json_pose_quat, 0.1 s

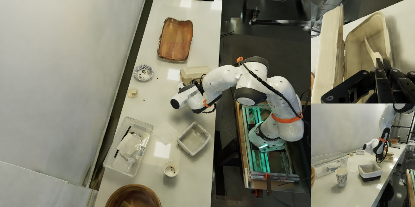R 381 -348 59, -50 -72 -48, -8 59 -80, 6. Camera 626 456 1303, 3 -46 -89, -100 -8 0
{"arm": {"position": [0.381, -0.348, 0.059], "rotation": [0.251, -0.082, -0.856, 0.444], "gripper": 0.006}}

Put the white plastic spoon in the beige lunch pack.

{"arm": {"position": [0.382, -0.363, 0.054], "rotation": [0.238, -0.091, -0.843, 0.474], "gripper": 0.000}}
